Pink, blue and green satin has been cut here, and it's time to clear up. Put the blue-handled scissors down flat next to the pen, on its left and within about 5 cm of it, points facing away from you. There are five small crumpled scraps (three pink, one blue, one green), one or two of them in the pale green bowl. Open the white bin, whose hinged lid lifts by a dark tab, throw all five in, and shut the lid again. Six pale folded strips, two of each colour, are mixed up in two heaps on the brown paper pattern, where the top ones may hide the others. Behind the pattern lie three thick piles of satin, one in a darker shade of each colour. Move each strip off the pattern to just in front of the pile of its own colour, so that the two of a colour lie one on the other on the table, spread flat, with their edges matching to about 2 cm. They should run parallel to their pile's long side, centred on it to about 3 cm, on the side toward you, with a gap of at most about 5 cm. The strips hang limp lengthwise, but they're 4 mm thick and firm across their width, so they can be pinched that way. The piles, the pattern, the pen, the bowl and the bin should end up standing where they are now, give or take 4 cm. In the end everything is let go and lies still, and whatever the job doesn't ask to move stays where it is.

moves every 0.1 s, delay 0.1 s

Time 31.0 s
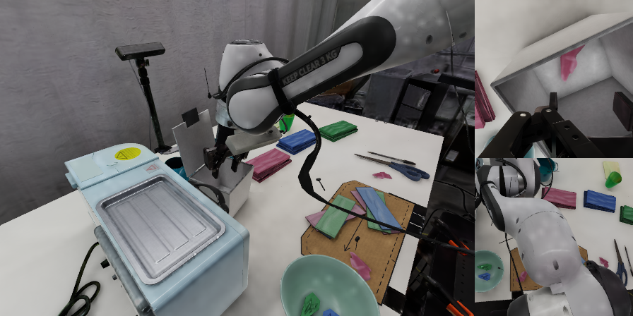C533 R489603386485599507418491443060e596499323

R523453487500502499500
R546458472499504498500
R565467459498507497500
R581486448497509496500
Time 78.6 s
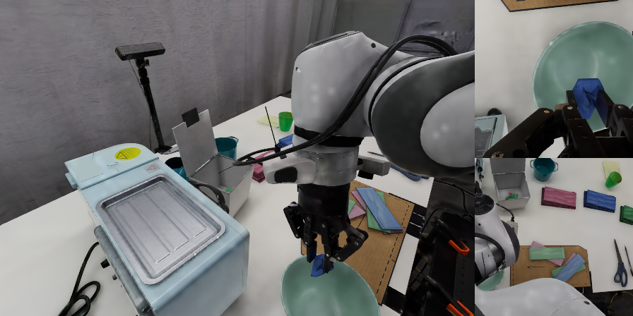C533 R533595314510598482567480428027e629471309

R451469581508489511490
R449476582509488511490
R445484584511488510490
R442490585511488510490
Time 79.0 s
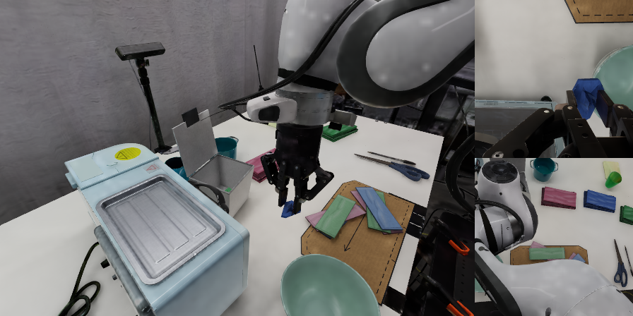C533 R522584337499599489575493434027e629472313

R438498587512489510490
R435504588513489510490
R433514588513490509490
R431522588513490507490
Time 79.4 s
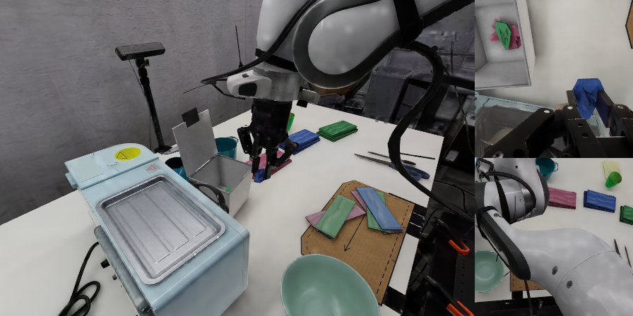C533 R510582360491600497581506442027e620477319

R435535577511492506490
R440545567509494505490
R451549547506496504490
R461547532505497503490
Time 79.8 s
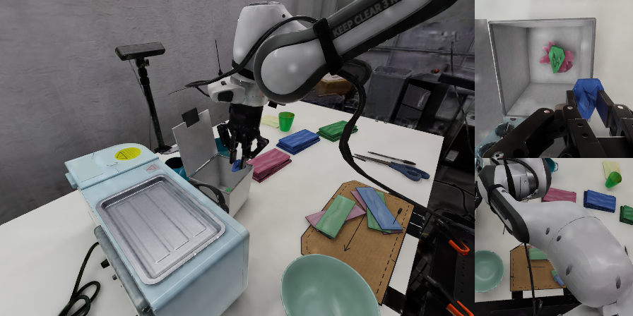C533 R497591380488599504584512448027e608488327

R471536520505498503490
R478526514504498503490
R483512511504498503490
R485503510504499504490
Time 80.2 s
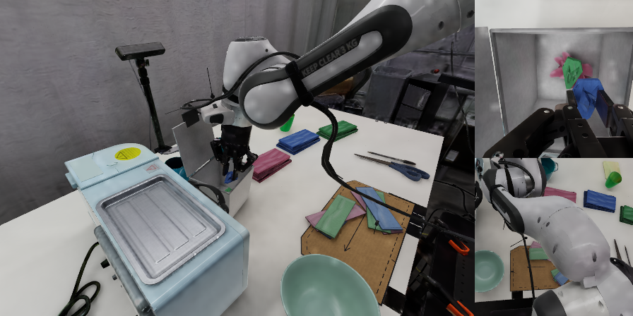C533 R493604384488599504585512449027e601496332

R485498509504499504490
R486497509504499504490
R487498509504499503490
R487498508504499503490
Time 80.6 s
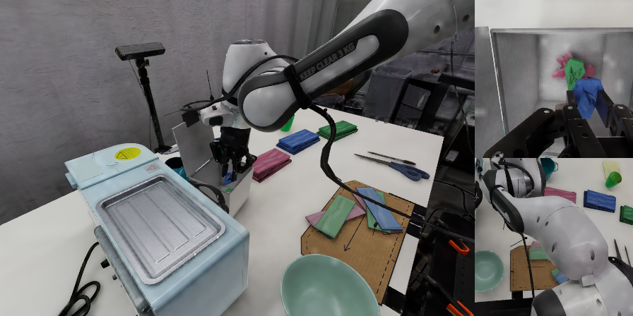C533 R492604384487599505585513449027e601497332

R489499507503499502490
R492501504
R495502502
R497502500
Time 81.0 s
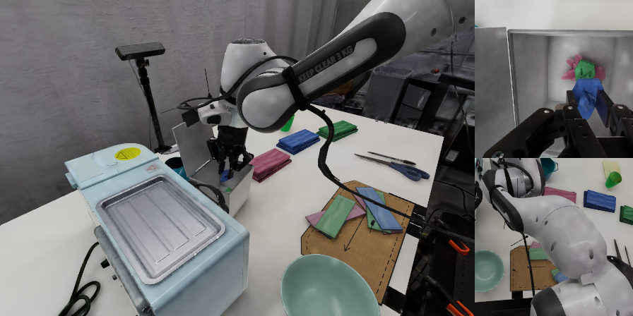C533 R490604386485599508585516451027e600498332

hold
hold
hold
R502499500
